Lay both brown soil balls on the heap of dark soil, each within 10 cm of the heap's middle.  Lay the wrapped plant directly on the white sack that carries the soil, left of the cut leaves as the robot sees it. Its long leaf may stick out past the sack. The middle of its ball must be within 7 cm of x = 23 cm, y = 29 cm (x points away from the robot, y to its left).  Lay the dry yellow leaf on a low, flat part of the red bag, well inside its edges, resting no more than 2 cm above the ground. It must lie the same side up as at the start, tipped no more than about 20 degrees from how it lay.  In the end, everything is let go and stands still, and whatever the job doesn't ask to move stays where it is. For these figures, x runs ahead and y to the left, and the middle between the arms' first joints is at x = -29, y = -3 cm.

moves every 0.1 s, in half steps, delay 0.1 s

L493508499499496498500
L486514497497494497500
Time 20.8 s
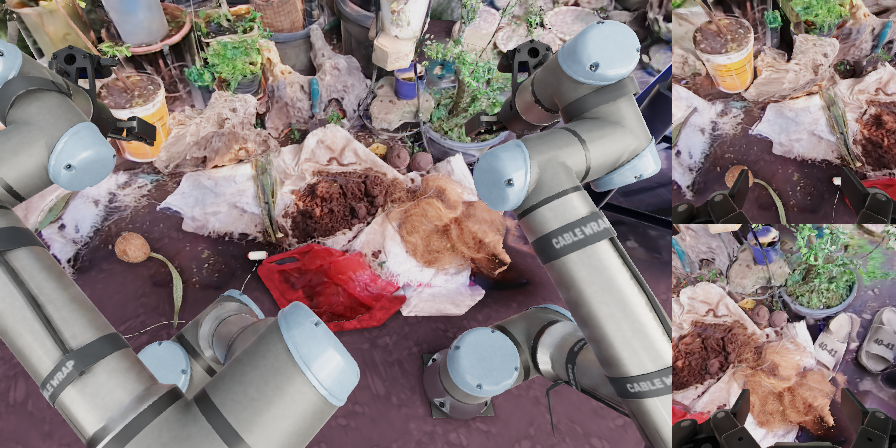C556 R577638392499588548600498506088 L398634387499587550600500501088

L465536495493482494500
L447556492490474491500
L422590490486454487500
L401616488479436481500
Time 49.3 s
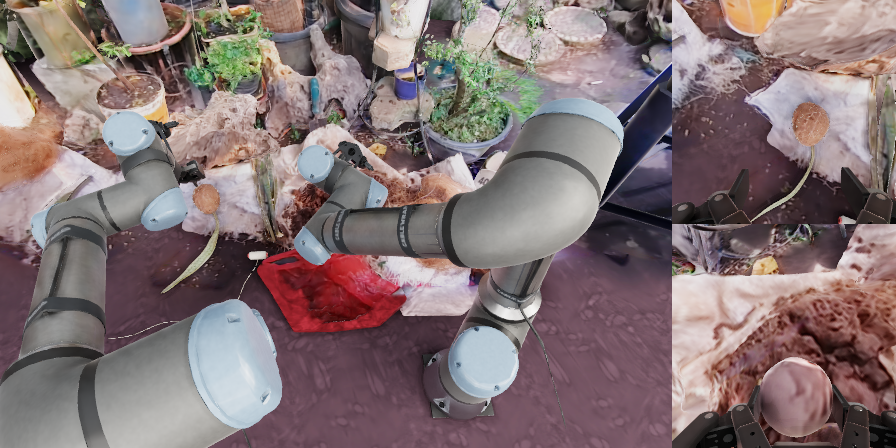C556 R503716422520586547573519434067 L401684398485592536593500538088

R496506495
R497504497
hold
hold
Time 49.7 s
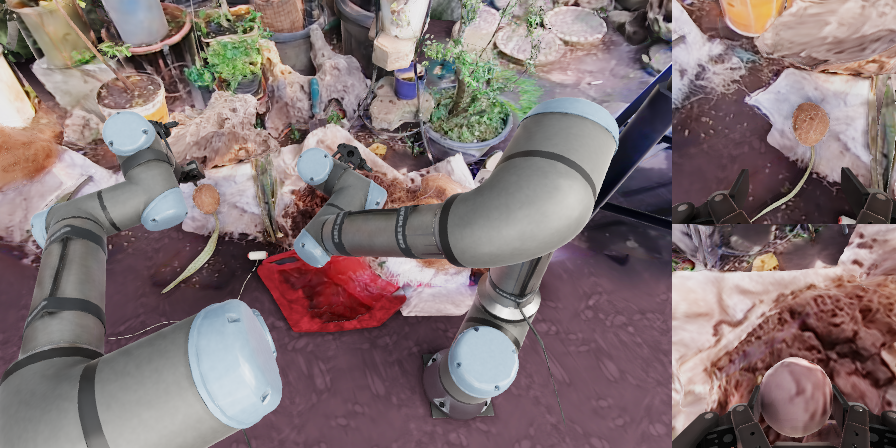C556 R503716421520586547573519434067 L401684398485592536593500538088

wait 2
R499500498500500500520
R499500498500500500521
R499500498500500500520
R499500498500500500520
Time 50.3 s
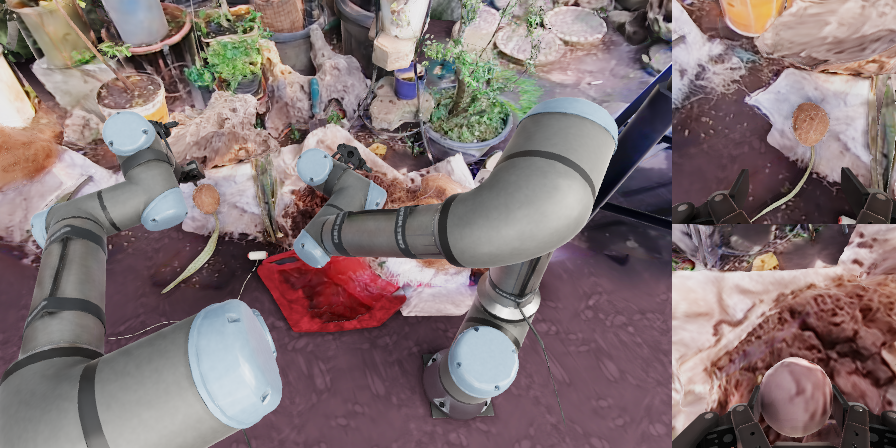C556 R503716421520586547573519434067 L401684398485592536593500538088

R499500498500500500520
R500498500500500500506
hold
hold
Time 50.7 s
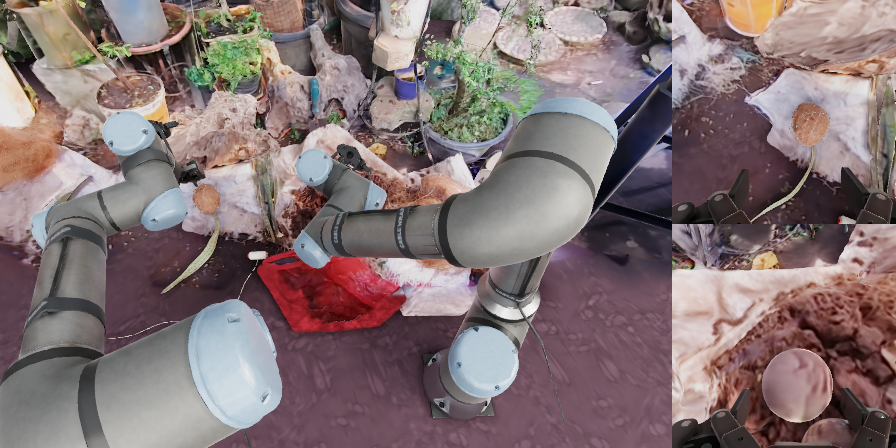C556 R502717421520586547573519434088 L401684398485592536593500538088

R498490496
R496480491
R493458483
R490438476
R502432499504500498500
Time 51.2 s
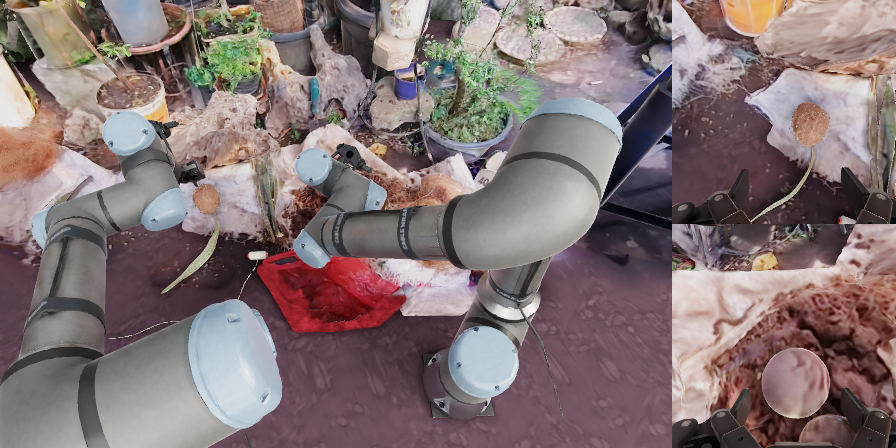C556 R502714420520586547573519434088 L401684398485592536593500538088

R517434523505500496500
R541450570509500492493
R562464608512500488493
R582480645518500486493
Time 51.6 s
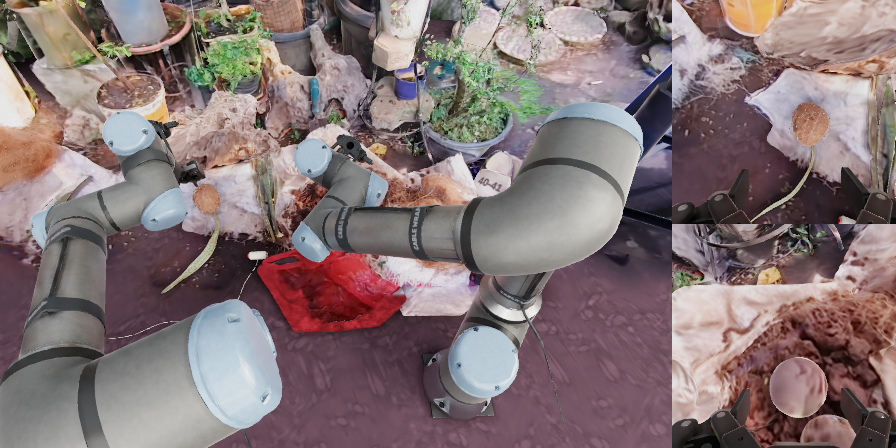C556 R505707423522585549573519435088 L401684398485592536593500538088

R596494672521500482490
R603510684523500482500
R605522688523500482500
R595534670518500486500
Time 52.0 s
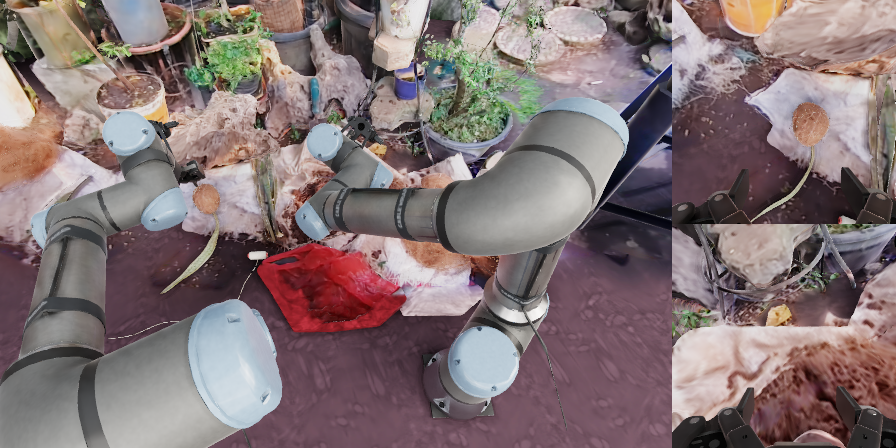C556 R516706444527578556575519437079 L401684398485592536593500538088

R584542649513500490500
R564540614509500492500
R548536586507500495500
R530524555
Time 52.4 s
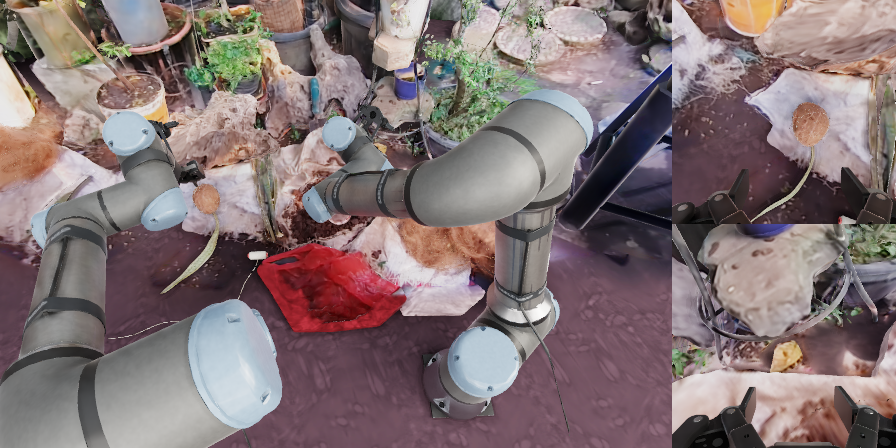C556 R525711461531574560576519438078 L401684398485592536593500538088

R519516533
R510508518
R506504508
R502502506
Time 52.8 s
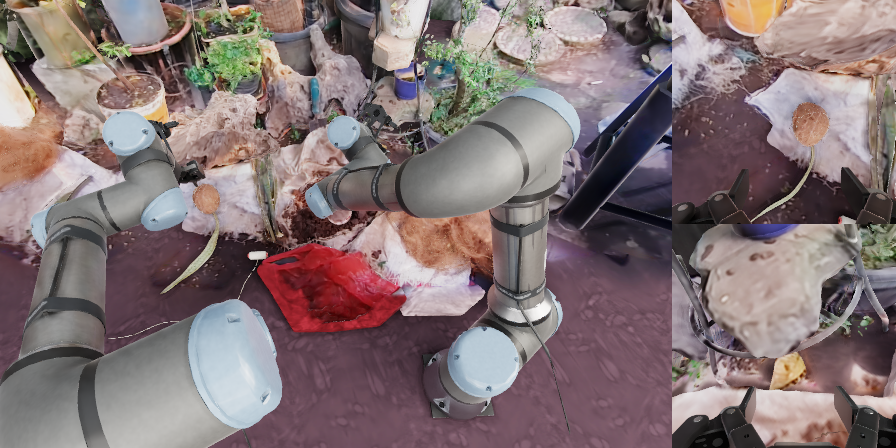C556 R527713464531573561576519438078 L401684398485592536593500538088

R502500504
hold
hold
hold
